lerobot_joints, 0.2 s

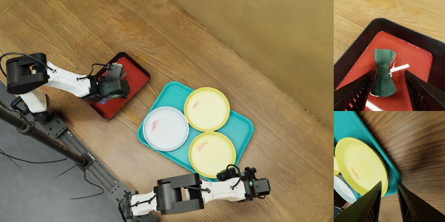R joints -38 117 78 -56 -21 -13, 314 -420 41, 17 31 -93, -39 -85 -36, 29. L joints -35 96 37 -9 -37 -59, 306 153 36, 59 30 -75, 49 -87 4, 65. Camera 67 -370 1301, 22 22 -95, 70 -71 0
{"right_j1.pos": -37.7, "right_j2.pos": 116.7, "right_j3.pos": 77.7, "right_j4.pos": -56.2, "right_j5.pos": -20.8, "right_j6.pos": -13.0, "right_grip.pos": 31, "left_j1.pos": -35.2, "left_j2.pos": 96.2, "left_j3.pos": 37.0, "left_j4.pos": -8.7, "left_j5.pos": -36.9, "left_j6.pos": -59.0, "left_grip.pos": 69}

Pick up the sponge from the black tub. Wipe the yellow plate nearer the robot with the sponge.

{"right_j1.pos": -36.8, "right_j2.pos": 117.0, "right_j3.pos": 74.4, "right_j4.pos": -53.5, "right_j5.pos": -21.2, "right_j6.pos": -11.9, "right_grip.pos": 30, "left_j1.pos": -33.4, "left_j2.pos": 98.0, "left_j3.pos": 35.1, "left_j4.pos": -5.0, "left_j5.pos": -36.4, "left_j6.pos": -56.1, "left_grip.pos": 68}
